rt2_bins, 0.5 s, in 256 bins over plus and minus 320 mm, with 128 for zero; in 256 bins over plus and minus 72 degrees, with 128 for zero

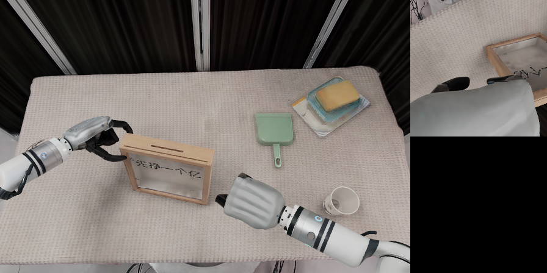R 337 -62 200, 22 17 -96, 36 90 24, 28, tips 8 95 119, -1 120 143, -7 86 89, -22 89 75, -39 89 66. L 466 203 186, -30 -76 -57, 95 -20 -23, 43, tips -30 91 124, -21 127 146, -5 80 81, 14 85 86, 29 89 67. Camera 212 4 871, 39 1 -92, 0 -100 -1

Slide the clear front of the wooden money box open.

0 128 146 114 126 124 121 210 128 129 127 128 127 128 128 128 128 128 128 128 128 128 128 134 125 121 124 162 150 255 128 128 128 128 128 128 128 128 128 128 128 128 128 128 128
